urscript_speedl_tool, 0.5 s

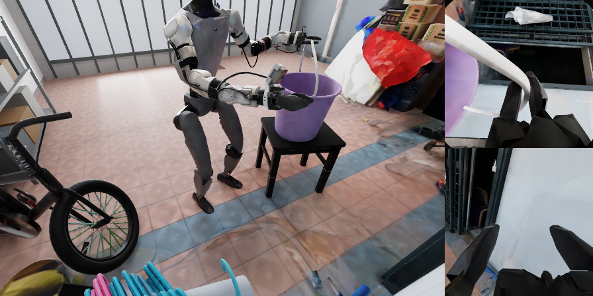R 214 234 487, 83 -16 -53, -56 -30 -77, 83. L 450 206 1083, 92 3 -39, 3 -100 0, 7. Camera 1147, 0 62 78, 100 0 0

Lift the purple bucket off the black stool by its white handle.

speedl(in_tool([0.000, 0.000, 0.000, 0.00, 0.00, 0.00]), a=5) # right
rq_move(0) # right
speedl(in_tool([-0.003, 0.046, -0.002, 0.01, -0.01, 0.01]), a=5) # left
rq_move(255) # left
